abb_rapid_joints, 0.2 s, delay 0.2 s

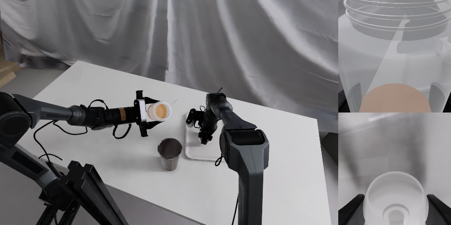R joints 16 133 -103 0 63 -66, 419 -101 31, 2 2 -100, 100 1 2, 52. L joints -21 88 -33 39 -40 18, 344 76 194, 69 -67 -28, -63 -37 -68, 62. Camera -108 -143 748, 62 25 -75, 37 -93 0
T_ROB_R: MoveAbsJ [15.8,133.2,-102.9,-0.1,62.6,-65.7], vmax, fine, tool0;
T_ROB_R: g_MoveTo 51.9;
T_ROB_L: MoveAbsJ [-21.4,88.5,-32.6,38.9,-40.0,18.1], vmax, fine, tool0;
T_ROB_L: g_MoveTo 62.1;

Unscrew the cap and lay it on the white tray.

T_ROB_R: MoveAbsJ [15.8,133.7,-101.5,-0.5,61.4,-65.3], vmax, fine, tool0;
T_ROB_R: g_MoveTo 11.1;
T_ROB_L: MoveAbsJ [-21.9,88.7,-32.0,39.3,-39.5,17.6], vmax, fine, tool0;
T_ROB_L: g_MoveTo 22.0;
